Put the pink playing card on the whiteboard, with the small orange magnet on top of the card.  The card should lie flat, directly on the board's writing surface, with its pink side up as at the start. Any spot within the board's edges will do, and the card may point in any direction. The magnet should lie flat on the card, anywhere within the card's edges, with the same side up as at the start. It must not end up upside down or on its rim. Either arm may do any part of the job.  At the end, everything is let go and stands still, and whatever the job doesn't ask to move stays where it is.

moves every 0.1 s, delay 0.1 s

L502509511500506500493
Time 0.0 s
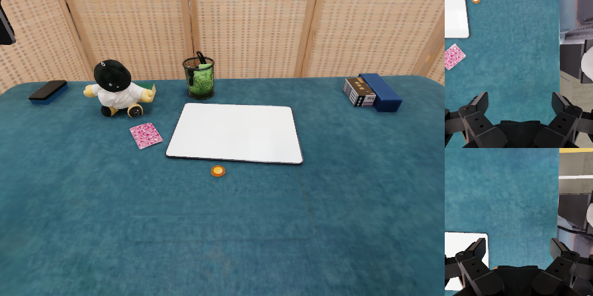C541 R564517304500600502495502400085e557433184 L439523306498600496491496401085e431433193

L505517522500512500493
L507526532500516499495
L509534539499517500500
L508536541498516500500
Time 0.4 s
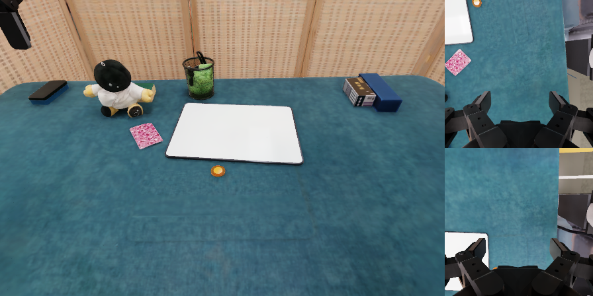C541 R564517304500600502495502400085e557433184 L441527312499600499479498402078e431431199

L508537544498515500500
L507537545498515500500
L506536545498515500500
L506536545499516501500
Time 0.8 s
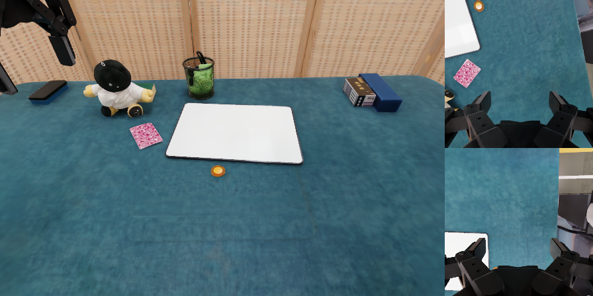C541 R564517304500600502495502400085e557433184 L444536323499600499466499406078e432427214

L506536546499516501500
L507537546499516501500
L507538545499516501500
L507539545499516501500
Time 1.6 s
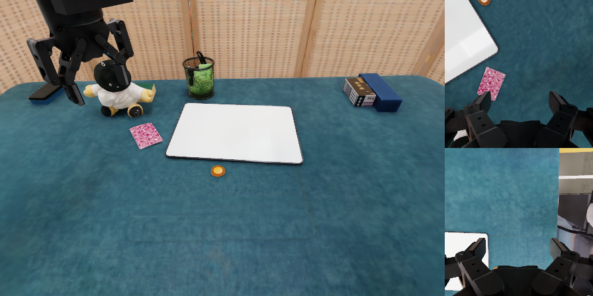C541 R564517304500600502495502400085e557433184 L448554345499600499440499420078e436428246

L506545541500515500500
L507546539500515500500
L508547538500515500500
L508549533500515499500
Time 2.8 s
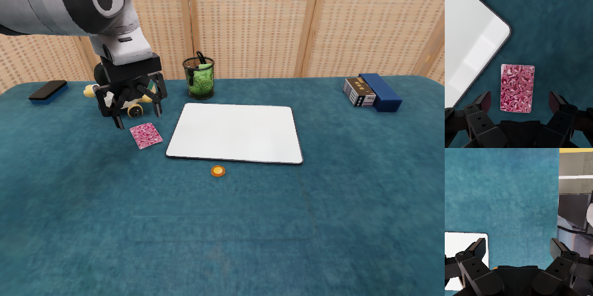C541 R564517304500600502495502400085e557433184 L451581362499600500418499443078e440442275

L500518505501504499500
L500518505501504500500
L500518504501504500500
L500517504500503500500
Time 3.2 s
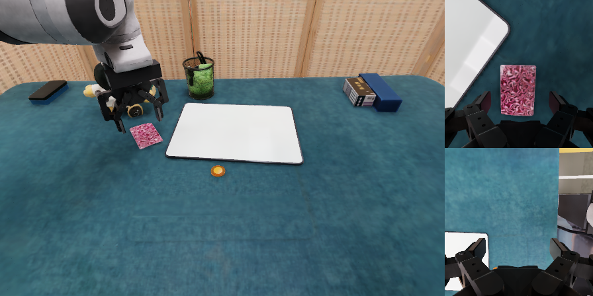C541 R564517304500600502495502400085e557433184 L452584363500600500416500445078e440444277

L500514504
L500511505
L499509505
L499508505
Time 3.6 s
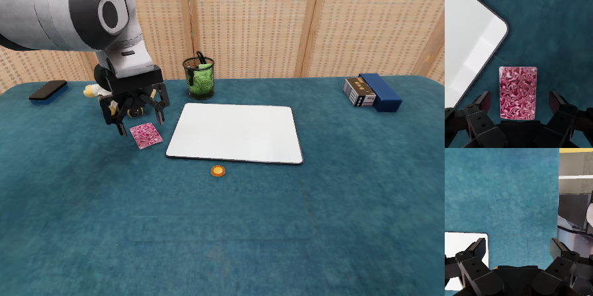C541 R564517304500600502495502400085e557433184 L452586363500600500416500446078e440445279

L499507504
L499507504
L499507503
L499506502
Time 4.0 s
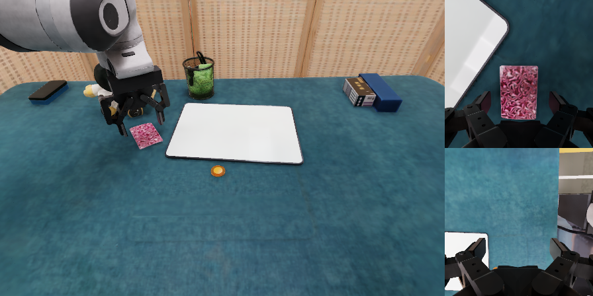C541 R564517304500600502495502400085e557433184 L452587363500600500415500447078e440445280

L499503501
hold
hold
L501498500
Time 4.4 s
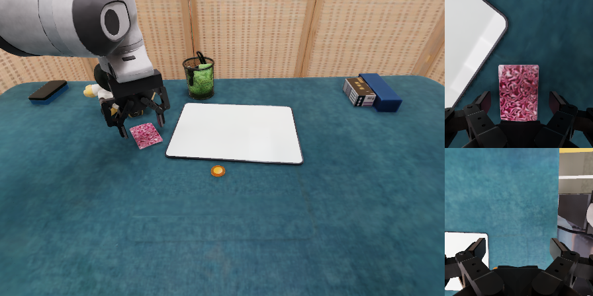C541 R564517304500600502495502400085e557433184 L451589364500600500415500447078e440446281

L500498499
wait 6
L500503499
L501506499
L501509499
L501511499
L501511499
L501510500
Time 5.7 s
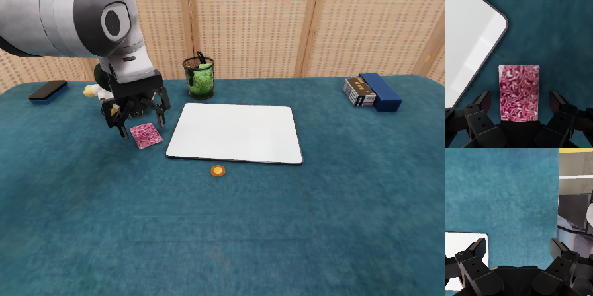C541 R564517304500600502495502400085e557433184 L451590364500600500415500447078e440447281

L501508500501499500495
L501506501501499500495
L501505500500499500491
L501505500500499500494
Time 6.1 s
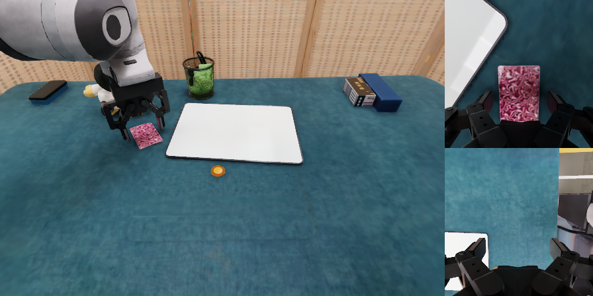C541 R564517304500600502495502400085e557433184 L452590364500600500415500447072e440447282

L501504500500499500489
L501503500500499500493
L501502500500499500489
L501500501500500500494
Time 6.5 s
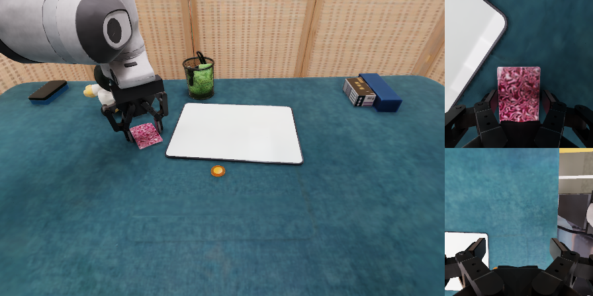C541 R564517304500600502495502400085e557433184 L452591364500600500415500447059e440448282

L500500500500500500495
hold
L499498500
L499495499
L499485499
L499476499
L499466499
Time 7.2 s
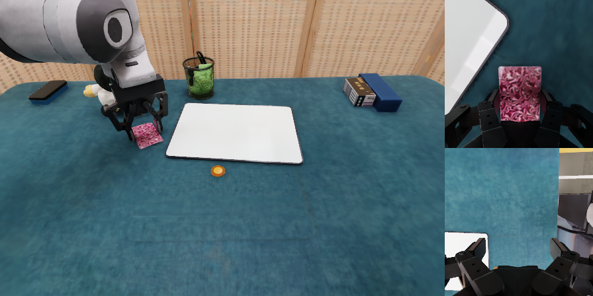C541 R564517304500600502495502400085e557433184 L452591364500600501415501447053e440447281

L499458498
L499464495
L499473494
L499483492
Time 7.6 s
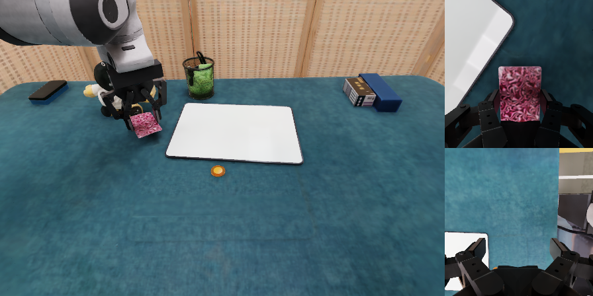C541 R564517304500600502495502400085e557433184 L452583366500600503415501447053e440444278

L499490490
L499492490
L499492491
L499491493
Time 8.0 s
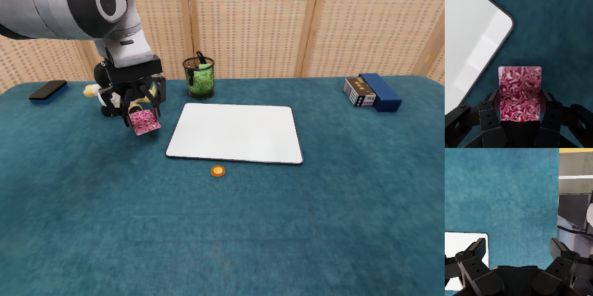C541 R564517304500600502495502400085e557433184 L452582365500600501415501447053e440443277

L500492495
L500494497
L500498498
hold
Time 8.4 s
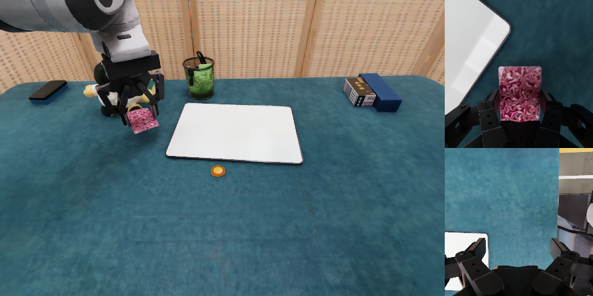C541 R564517304500600502495502400085e557433184 L452580364500600500415500447053e439442276

L500502500
L501502501
L501502502
L501502502
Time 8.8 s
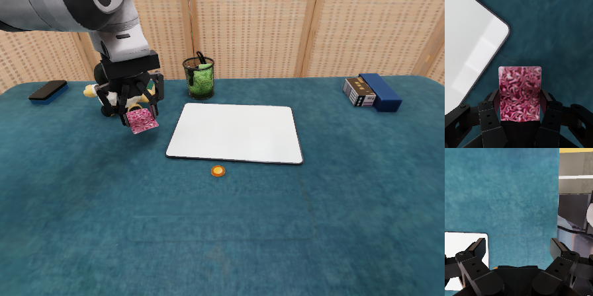C541 R564517304500600502495502400085e557433184 L452580363500600500415500447053e439442275

L500502502
L500502502
L500502502
L500502502
L513496502
L525490502
L539488502
L547486501
L549487500
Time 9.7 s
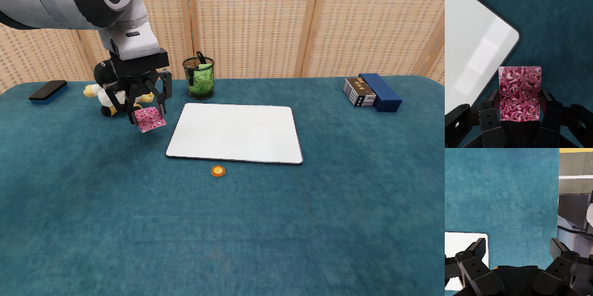C541 R564517304500600502495502400085e557433184 L460578364501600501415501448053e441442275

L548489499
L547492500
L545494501
L545499502
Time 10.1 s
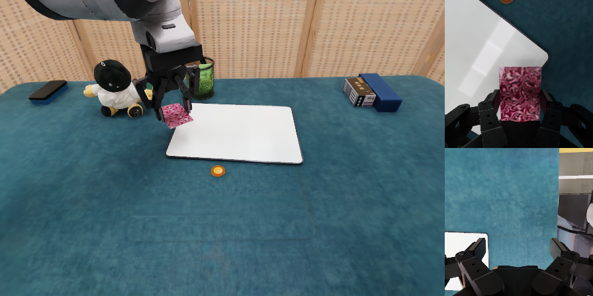C541 R564517304500600502495502400085e557433184 L475575363502600501415502448053e446442274

L545504503
L545507504
L541516504
L535521505
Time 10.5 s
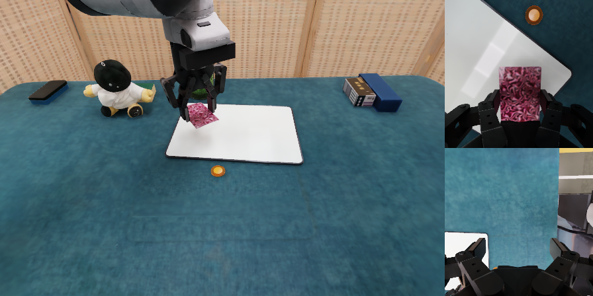C541 R564517304500600502495502400085e557433184 L489576362502600501415502448053e450444275

L527523506
L521522507
L515517508
L510515508
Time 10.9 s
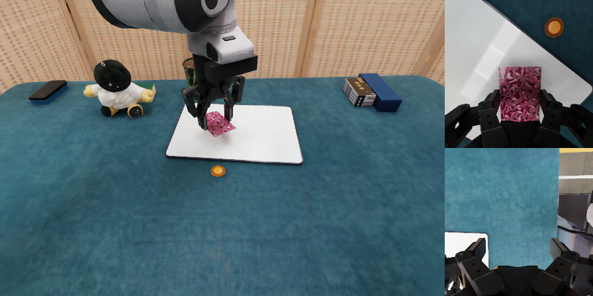C541 R564517304500600502495502400085e557433184 L496582361501600499415500448053e453448279

L507514508
L505513508
L504513508
L504512508503499501500
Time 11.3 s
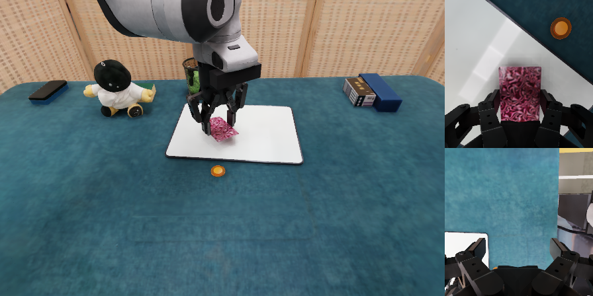C541 R564517304500600502495502400085e557433184 L497585361501600498415499447053e455450281

L504512508503499501500
L505513508503499501500
L505510508503499501500
L504507508503500501500
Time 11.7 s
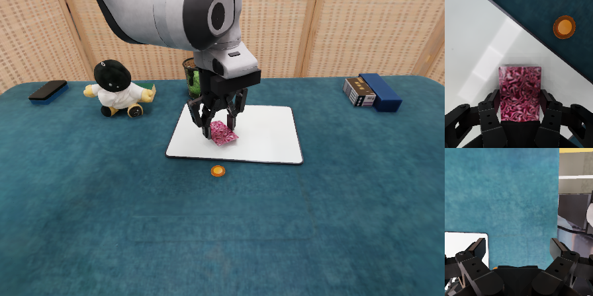C541 R564517304500600502495502400085e557433184 L497588361501600497415499447053e455451282

L504504509503500501500
L503503509503500501500
L503502508503500501500
L503502508503500501500
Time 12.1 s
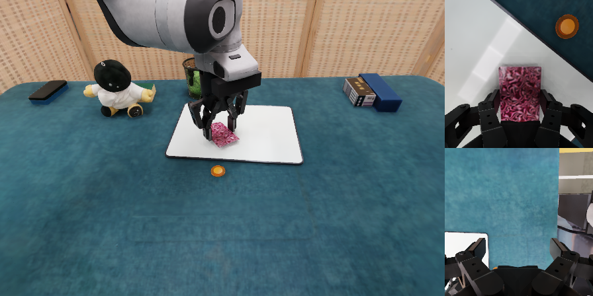C541 R564517304500600502495502400085e557433184 L497588361501600498415499447053e455452282

L503503506
L502502505
L501502503
hold
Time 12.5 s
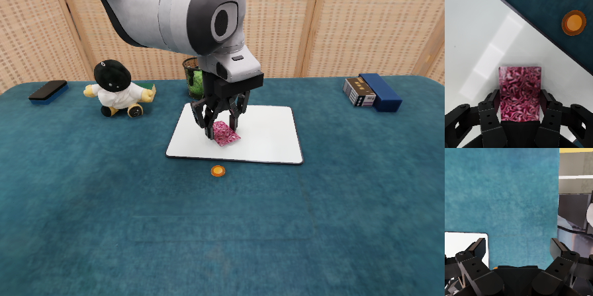C541 R564517304500600502495502400085e557433184 L498589363500600500415500447053e456453283

hold
hold
hold
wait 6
L500499499500500500519
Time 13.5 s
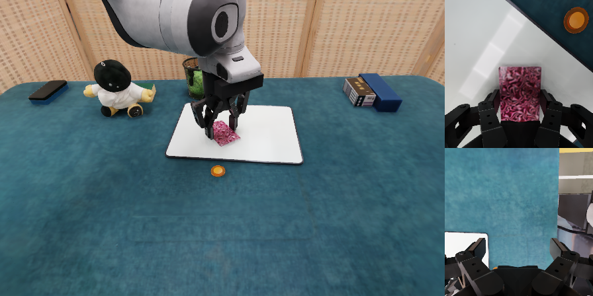C541 R564517304500600502495502400085e557433184 L498589364500600500415500447053e457453283

L500499499500500500519
L500498499500500500516
L500498499500500500507
L499485497500502500500
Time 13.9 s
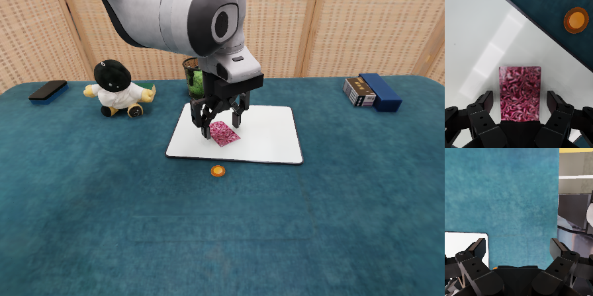C541 R564517304500600502495502400085e557433184 L498589364500600500415500447072e457453283

L499472496500505500500
L498461479500511500500
L496454460499516500500
L493464443498518501484
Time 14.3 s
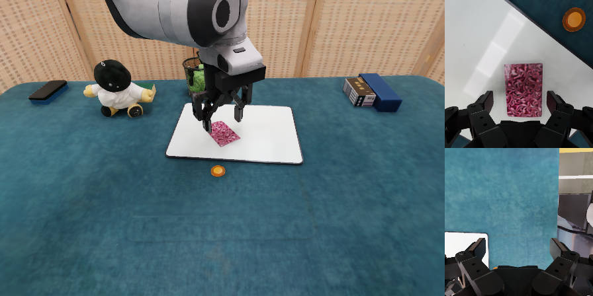C541 R564517304500600502495502400085e557433184 L500584364501600502413502451072e456450280

L489475435497518501484
L486486435497517501487
L486500441498516501500
L487508450499515500500
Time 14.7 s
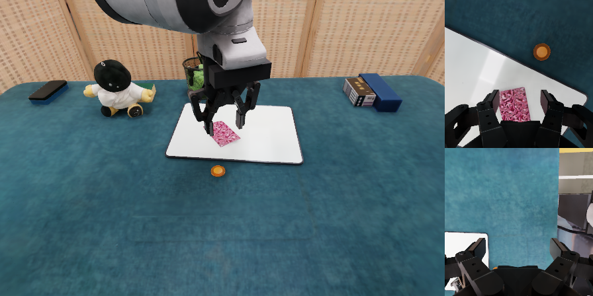C541 R564517304500600502495502400085e557433184 L500577349500600501406500466056e453442271

L489513458500513500500
L490513466500511500500
L492508477500508499500
L493508485500507499500
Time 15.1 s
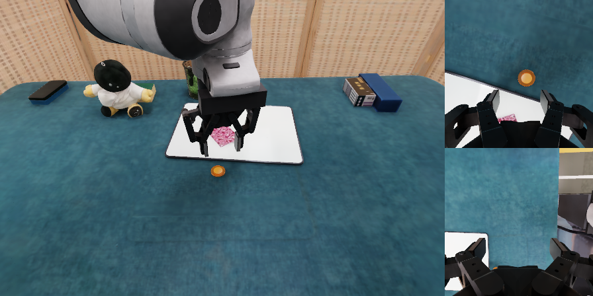C541 R564517304500600502495502400085e557433184 L498582336499600500403499477056e452439267

L494508491500507499500
L494509494500507499500
L495510496500507499500
L496511497500506499500
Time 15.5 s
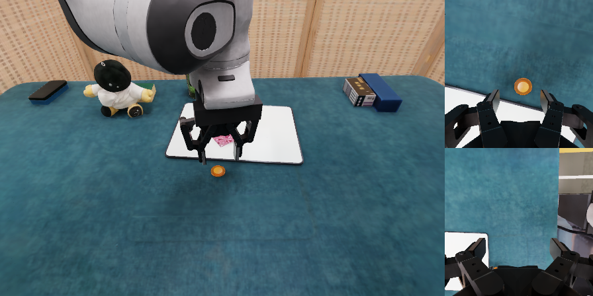C541 R564517304500600502495502400085e557433184 L498583335500600500402500481056e452439267

L497513497500506499500
L497514497499505500500
L497514497499505500500
L498511498499504499500
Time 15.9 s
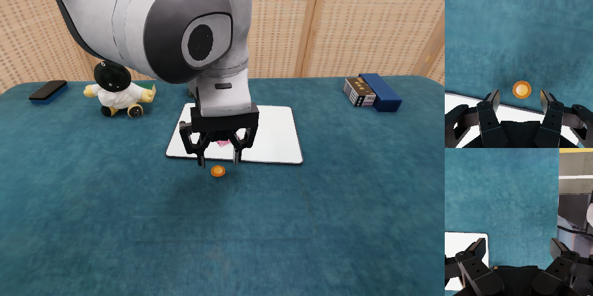C541 R564517304500600502495502400085e557433184 L497586334499600500401499485056e452440268

L498508500500503499500
L498506500
L497504500
L497504500
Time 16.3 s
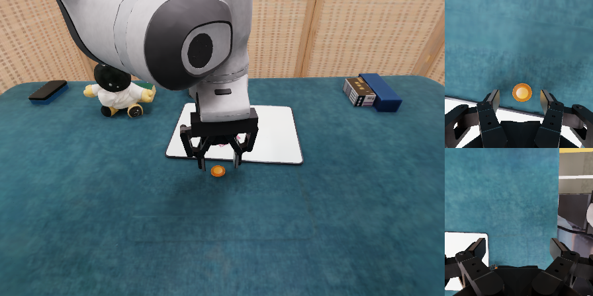C541 R564517304500600502495502400085e557433184 L497587334500600501401500487056e453440269

L497504500
L497504500
L498503500
hold
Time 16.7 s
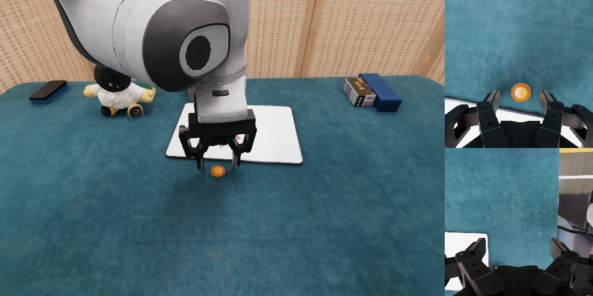C541 R564517304500600502495502400085e557433184 L497588334500600501401500488056e453441270

hold
hold
hold
hold
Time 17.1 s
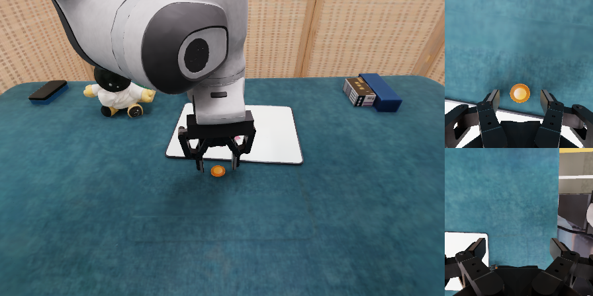C541 R564517304500600502495502400085e557433184 L497588334500600500401500488056e452441270

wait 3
L499502499
L499505497
L499506497
L500507497
L500506498500500500492
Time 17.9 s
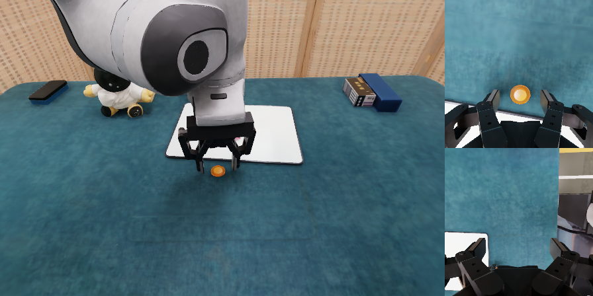C541 R564517304500600502495502400085e557433184 L497589333500600500401500489056e453441270

L500505499500500500492
L500504500500499500487
L500503500500499500493
L500503500500499500488
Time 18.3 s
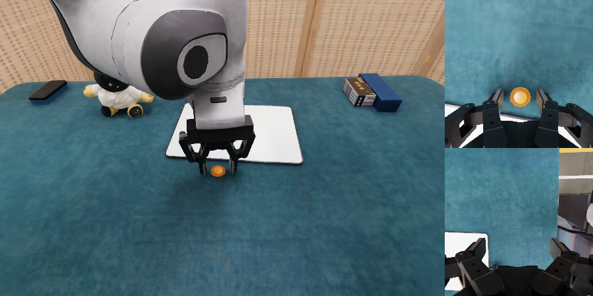C541 R564517304500600502495502400085e557433184 L497590333501600500401501489040e453441271

L499502500500499500493
L499502500500499501488
L499502500500499501493
hold
